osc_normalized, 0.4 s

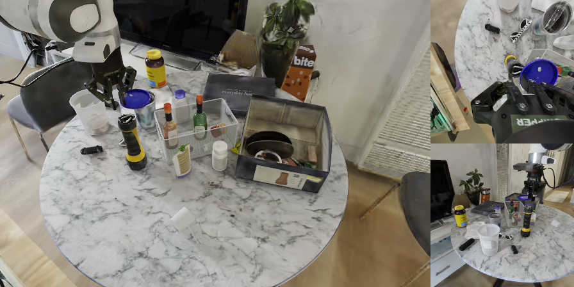R 491 121 264, 0 3 -100, 98 -21 0, 25. Camera 133 -467 742, 58 41 -70, 60 -80 2

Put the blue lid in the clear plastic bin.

[0.316, -0.068, -0.023, 0.007, 0.001, -0.282, 0.00]
